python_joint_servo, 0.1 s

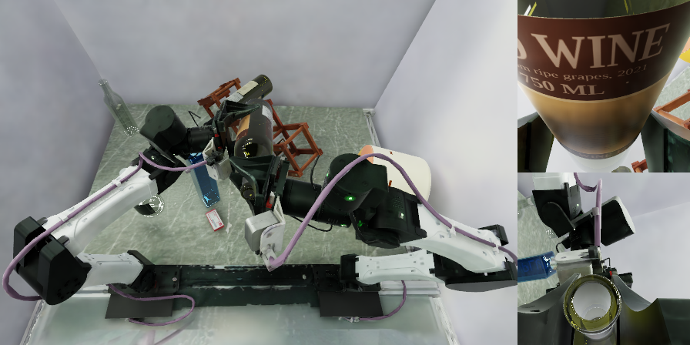R joints 78 61 81 -24 2 -71, 107 20 472, 25 97 -6, 33 -3 94, 26. L joints -35 75 61 28 52 58, 266 -20 414, 4 -99 16, -34 -16 -93, 74. Camera -126 -3 854, 52 -4 -85, -1 -100 4
right.servo_j([1.368, 1.061, 1.413, -0.413, 0.042, -1.234])
right.gripper.move(0.026)
left.servo_j([-0.610, 1.316, 1.070, 0.490, 0.911, 1.019])
left.gripper.move(0.074)

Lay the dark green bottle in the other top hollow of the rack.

right.servo_j([1.431, 1.019, 1.314, -0.294, 0.096, -1.534])
right.gripper.move(0.000)
left.servo_j([-0.601, 1.318, 1.141, 0.451, 0.945, 1.209])
left.gripper.move(0.033)
